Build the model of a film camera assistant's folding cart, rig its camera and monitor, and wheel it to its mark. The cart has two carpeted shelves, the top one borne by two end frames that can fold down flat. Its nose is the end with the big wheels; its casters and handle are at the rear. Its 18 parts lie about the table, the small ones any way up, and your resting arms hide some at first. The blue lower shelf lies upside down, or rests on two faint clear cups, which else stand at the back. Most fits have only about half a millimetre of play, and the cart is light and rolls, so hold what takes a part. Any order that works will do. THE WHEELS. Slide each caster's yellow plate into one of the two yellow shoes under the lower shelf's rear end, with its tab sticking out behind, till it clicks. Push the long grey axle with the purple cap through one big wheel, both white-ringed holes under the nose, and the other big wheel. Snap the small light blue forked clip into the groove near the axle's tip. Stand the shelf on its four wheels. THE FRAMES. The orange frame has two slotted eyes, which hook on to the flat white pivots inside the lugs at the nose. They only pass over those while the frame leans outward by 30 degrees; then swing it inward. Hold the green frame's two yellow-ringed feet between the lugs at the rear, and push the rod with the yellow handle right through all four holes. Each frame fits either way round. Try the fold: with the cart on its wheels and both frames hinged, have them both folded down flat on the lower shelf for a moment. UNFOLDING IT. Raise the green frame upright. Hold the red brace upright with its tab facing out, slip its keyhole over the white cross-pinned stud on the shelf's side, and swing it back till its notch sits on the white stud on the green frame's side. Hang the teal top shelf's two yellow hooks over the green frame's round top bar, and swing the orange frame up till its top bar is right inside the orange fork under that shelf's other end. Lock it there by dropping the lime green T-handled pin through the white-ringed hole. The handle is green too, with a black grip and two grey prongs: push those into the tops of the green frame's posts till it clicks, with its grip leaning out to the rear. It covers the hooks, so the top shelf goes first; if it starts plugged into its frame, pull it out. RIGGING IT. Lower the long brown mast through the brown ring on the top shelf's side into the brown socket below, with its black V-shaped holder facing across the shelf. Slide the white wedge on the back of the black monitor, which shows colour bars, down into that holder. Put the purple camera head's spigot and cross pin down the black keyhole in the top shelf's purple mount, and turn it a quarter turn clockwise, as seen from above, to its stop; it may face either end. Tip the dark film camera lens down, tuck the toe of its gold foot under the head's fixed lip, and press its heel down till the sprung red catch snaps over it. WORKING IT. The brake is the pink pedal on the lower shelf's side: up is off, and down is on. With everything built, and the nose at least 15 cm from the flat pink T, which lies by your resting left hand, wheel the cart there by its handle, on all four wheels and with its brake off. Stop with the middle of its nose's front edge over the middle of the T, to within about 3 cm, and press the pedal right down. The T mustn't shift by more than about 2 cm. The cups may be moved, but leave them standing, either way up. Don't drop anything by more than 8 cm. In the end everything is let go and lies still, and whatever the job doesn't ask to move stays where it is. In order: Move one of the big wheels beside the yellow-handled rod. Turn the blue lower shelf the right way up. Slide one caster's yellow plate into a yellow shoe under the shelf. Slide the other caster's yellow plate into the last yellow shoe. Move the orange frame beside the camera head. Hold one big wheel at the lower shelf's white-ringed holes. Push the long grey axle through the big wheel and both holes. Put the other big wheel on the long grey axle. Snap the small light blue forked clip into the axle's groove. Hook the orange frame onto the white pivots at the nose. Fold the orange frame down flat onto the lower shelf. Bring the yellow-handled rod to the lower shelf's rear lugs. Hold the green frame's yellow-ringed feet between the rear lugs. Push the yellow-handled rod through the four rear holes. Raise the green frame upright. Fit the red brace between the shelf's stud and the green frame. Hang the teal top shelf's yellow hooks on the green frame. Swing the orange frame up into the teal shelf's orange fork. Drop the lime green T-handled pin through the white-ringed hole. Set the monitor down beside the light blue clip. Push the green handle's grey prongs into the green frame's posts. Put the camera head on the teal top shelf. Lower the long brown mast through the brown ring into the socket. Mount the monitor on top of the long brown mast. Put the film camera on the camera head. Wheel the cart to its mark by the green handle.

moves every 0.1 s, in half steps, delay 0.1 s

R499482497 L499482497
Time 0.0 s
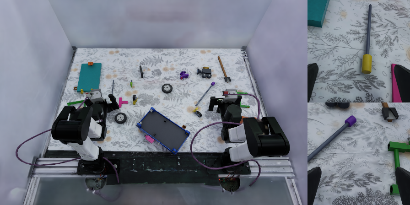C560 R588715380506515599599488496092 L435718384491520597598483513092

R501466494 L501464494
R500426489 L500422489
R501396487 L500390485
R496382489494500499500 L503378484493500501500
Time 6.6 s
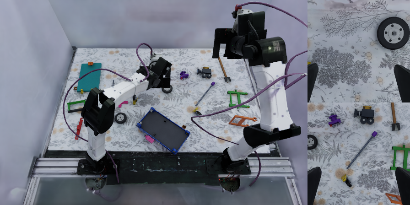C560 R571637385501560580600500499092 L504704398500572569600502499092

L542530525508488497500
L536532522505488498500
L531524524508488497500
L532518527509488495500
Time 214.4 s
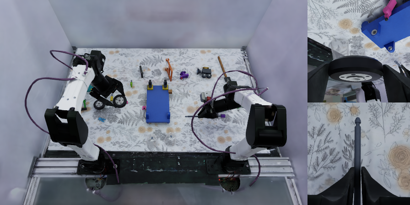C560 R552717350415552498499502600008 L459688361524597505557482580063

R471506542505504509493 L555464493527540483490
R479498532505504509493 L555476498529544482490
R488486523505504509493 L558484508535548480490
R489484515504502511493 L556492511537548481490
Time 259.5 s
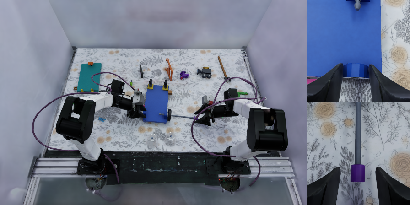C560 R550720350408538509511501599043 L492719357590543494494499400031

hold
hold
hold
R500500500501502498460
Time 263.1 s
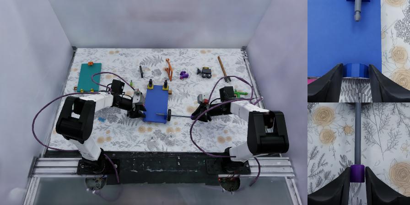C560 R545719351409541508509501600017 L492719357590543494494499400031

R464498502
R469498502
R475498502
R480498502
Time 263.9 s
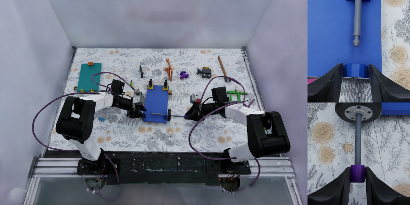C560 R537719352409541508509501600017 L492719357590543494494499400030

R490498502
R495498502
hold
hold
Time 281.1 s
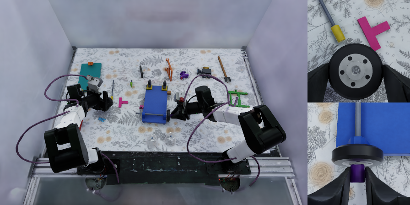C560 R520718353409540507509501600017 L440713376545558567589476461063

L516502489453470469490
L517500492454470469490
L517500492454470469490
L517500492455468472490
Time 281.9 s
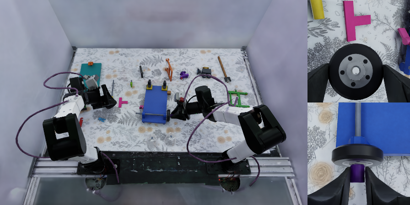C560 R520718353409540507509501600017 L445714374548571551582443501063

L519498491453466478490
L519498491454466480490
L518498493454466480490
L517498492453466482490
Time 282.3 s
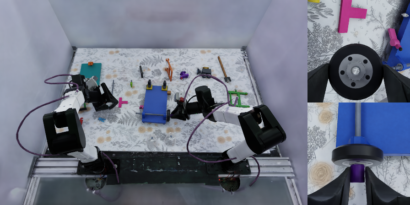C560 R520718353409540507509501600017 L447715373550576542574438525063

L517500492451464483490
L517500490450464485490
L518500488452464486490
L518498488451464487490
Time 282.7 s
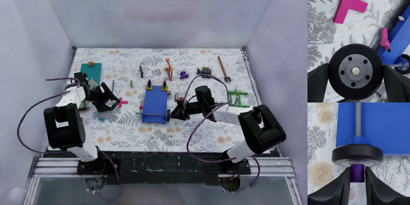C560 R520718353409540507509501600017 L449715372551580532563440549063

L518498488451464487490
L517498490450462489490
L518500488449462491490
L516500487449462493490
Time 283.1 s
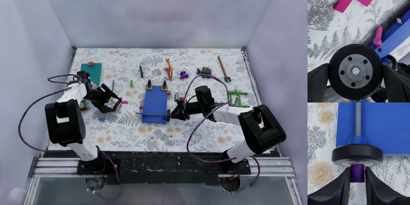C560 R520718353409540507509501600017 L452716371552582522550449570063

L516500487448462495490
L516500487447462497490
L517500486447462497490
L518502484446462498490
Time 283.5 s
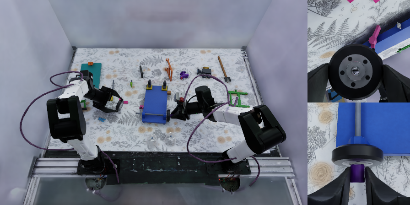C560 R520718353409540507509501600017 L454716370552584512537465586063

L519502482447462501490
L524506480445462500490
L529508478445462502490
L537518475454468502490
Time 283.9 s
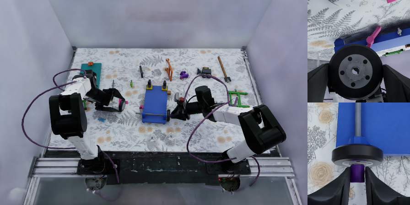C560 R520718353409540507509501600017 L458717368553585501522485596063

L542524474463474504490
L540526474474480504490
L535530474479484504490
L524526480483486504490
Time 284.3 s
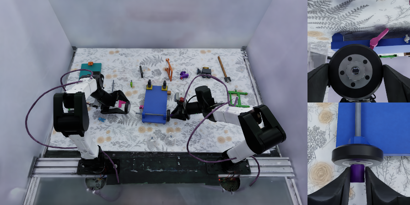C560 R520718353409540507509501600017 L464720364553585493514499599063

L518520488490488502490
L516518489494490504490
L514516487495494502490
L517514486495496502490
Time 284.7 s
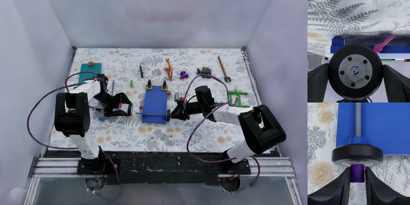C560 R520718353409540507509501600017 L467723363552585493511502599063

L514512487
L514514487
L510510487
L505506489
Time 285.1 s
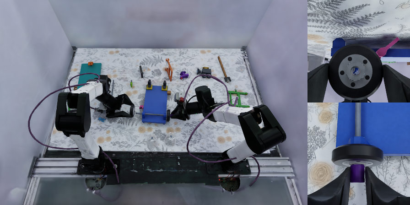C560 R520718353409540507509501600017 L469724362552585492511502599063

L502504490
L500504489
L500504489
L501504487
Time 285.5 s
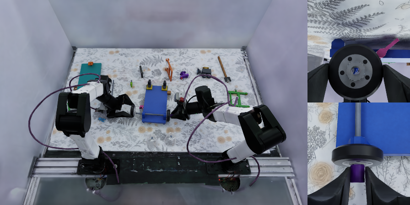C560 R520718353409540507509501600017 L469724363552585493510502599063

L500502489
L501500494
L499496497
hold
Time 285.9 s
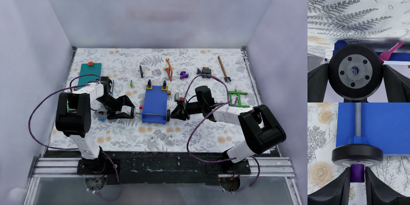C560 R520718353409540507509501600017 L470725361552585492509504599063

hold
hold
hold
hold
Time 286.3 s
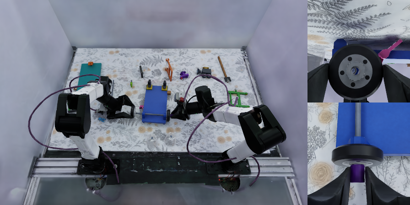C560 R520718353409540507509501600017 L469725361552585492509503600063

L499500493
L498498488
L499496487
L500496491
L502496496
hold
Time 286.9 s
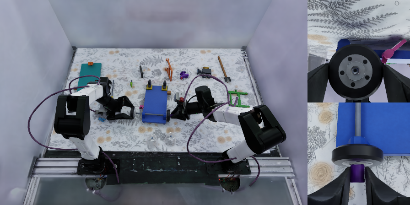C560 R520718353409540507509501600017 L469724360552585493509503600063

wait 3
L505500498
L512498498
L516498498
L520498500
L512498503
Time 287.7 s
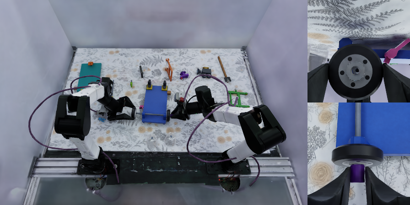C560 R520718353409540507509501600017 L471724359551585492510504599063

L514498502
L515498500
L513498499
L508498501
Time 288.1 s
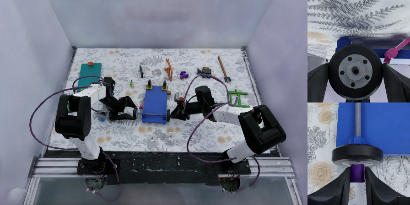C560 R520718353409540507509501600017 L473724359551586492510504599063

L504498502
hold
hold
R497502501 L511498500
L520498500
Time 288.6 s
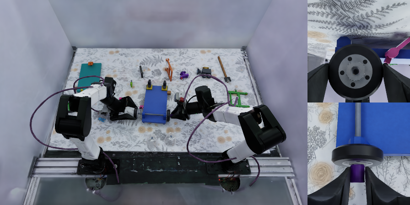C560 R520718353409540507509501600017 L474724359551586492509504599063

L520498498
R498500504 L520498500
R497502503 L517498501
R497502503 L518498499
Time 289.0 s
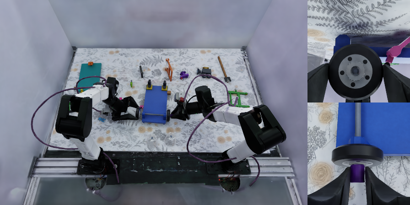C560 R520718353409540507509501600017 L477724359551586492510504599063

R497500503 L520498500
R497500503 L520498500
R497500503 L513498499
R497500503 L507498499
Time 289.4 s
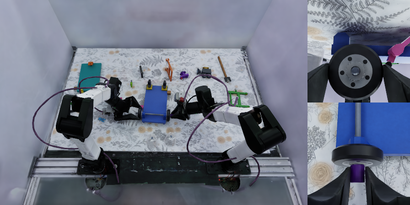C560 R520718353409540508509501600017 L479724359551586492509503600063

L505498498
L505498498
L505498498
L506498496
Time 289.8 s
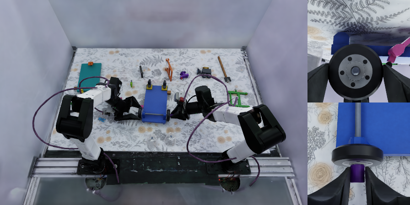C560 R520718353408540508509502600017 L479724359551586493508504600063

L506498496
L506498496
L505498498
L503498497
L503498497
L503498497
L503498497
L503500499500500500490
L500500500
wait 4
L500500500500500500516
L500500500500500500516
L500500500500500500515
L493500506
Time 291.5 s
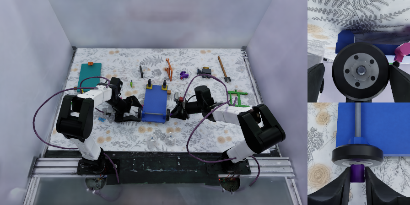C560 R519718354409540509510501600017 L480724358551586491510504599078

R502500496 L492500508
R502500496 L493500506
R502500496 L493500506
R502500496 L491494507
R502500496 L487486505
R502500496 L480474506
R502500496 L474462509
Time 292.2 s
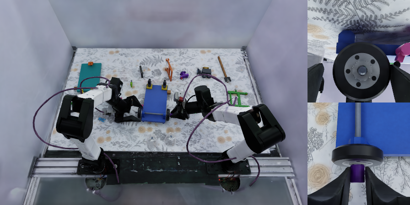C560 R519718354409540509510501600017 L480724358551585492509504599078

R502500496 L473456508
R502500496 L473456508
R502502496 L481468505
R502502496 L486480503
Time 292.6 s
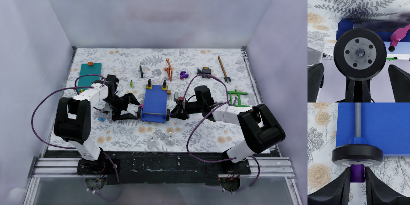C560 R519718354409540509510501600017 L477718359552585493509503600078

R502500496 L490490502
R502500496 L491492505
R502500496 L492492508
R502500496 L492492508
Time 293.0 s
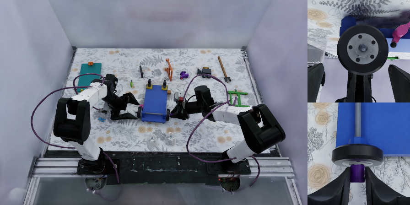C560 R519718354409540509510501600017 L476717359552585492509504599078

R502502496 L493496506
R502500496 L495500502
R500502496
R500500496
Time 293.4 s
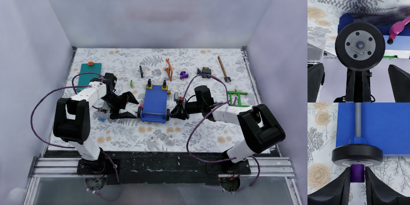C560 R519718354409540509510501600017 L475717359552585492509504600078

R500502496
R502500496
R500502496
R500502496 L481504503502502505460
R500500496 L462506501503506508460
R502502496 L436508501503510512470
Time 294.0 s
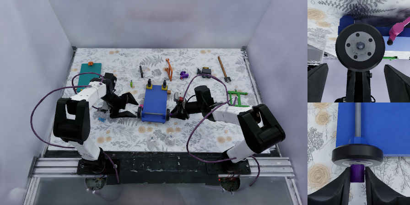C560 R519718354409540508510501600017 L474717360550586493509503600040

R502502496 L417514497504516517500
R500502496 L417516490501518518500
R500502496 L413522484500522520500
R500500496 L412526482498524519500
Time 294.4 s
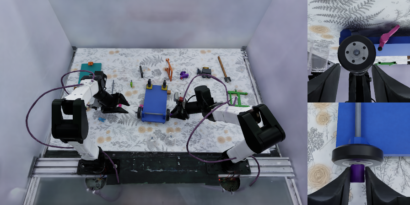C560 R519718354409540508509501600017 L461716362544590496513499599038

L406528481498526521500
L433524484495522515500
L433524484495522515500
L428524484495524515500
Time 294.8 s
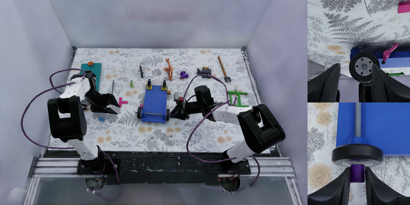C560 R519718354409540508509501600017 L449718361535593494522498598038

L411526485497524518500
L431522488496518514500
L439522485496520514500
L447520486495520511500
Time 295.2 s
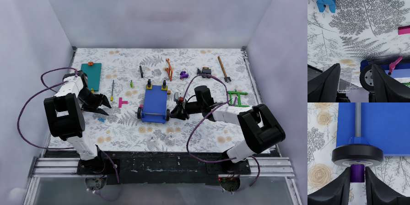C560 R519718354409540508509501600017 L437719361528596493528498596038

L444520489495518511500
L446520490495514511500
L457520488496512509500
L472516490495510507500
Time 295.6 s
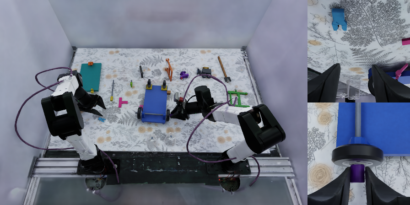C560 R519718353409540508509501600017 L430720361523597493534498594038

L475516492496510505500
L478516495494508504500
L476516494494506504500
L478516495494506504500
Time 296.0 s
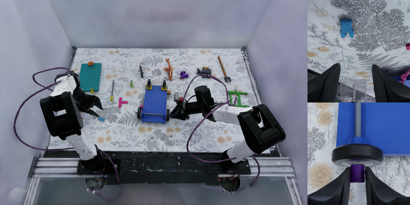C560 R519718353409540508509501600017 L426720360521598493537499593038

L479516493494506504500
L479516493494506504500
L485514495494504504500
L491514496495504502500
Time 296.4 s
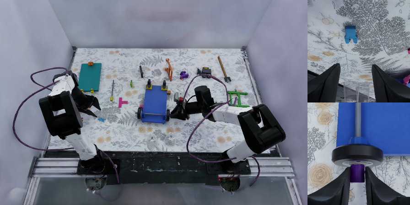C560 R519718353409540508509501600017 L424721360519598493539499592038

L495514496495502502500
L498514495494502499500
L498514495494502499500
L498514495
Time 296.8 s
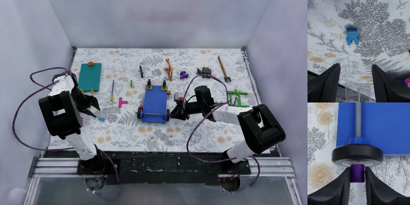C560 R519718353409540508509501600017 L423721360518598493540499592038

L497512497
L499508497
hold
hold
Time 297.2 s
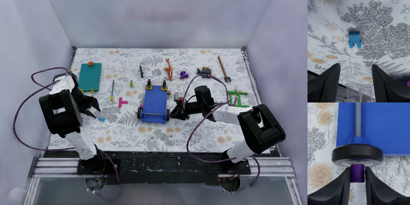C560 R519718353409540508509501600017 L423723360519598490540502592038

hold
L501516498500498500500
L499530497499496497500
L499530497
L501540492
L505540493
